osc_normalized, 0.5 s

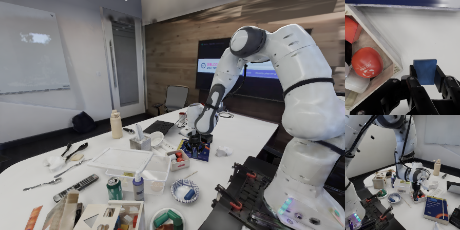R 468 -130 100, -6 -7 -100, -91 -42 8, 29. Camera 78 553 654, 62 -71 -34, -75 -67 3

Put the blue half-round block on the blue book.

[0.154, -0.349, -0.031, 0.001, 0.007, -0.063, 1.00]
